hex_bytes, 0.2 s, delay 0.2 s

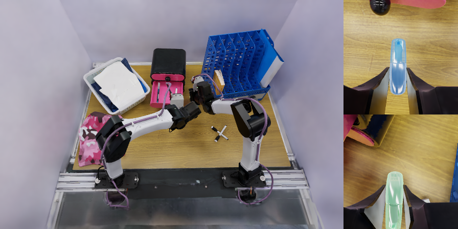R 124 924 630, -31 58 75, 93 0 38, 26. L 7 851 436, -12 78 62, 99 6 12, 26. Camera 962, 0 87 49, 100 0 0

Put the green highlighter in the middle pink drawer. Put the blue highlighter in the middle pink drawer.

8067F980380380A804D3496E7B082E7927B782AD34
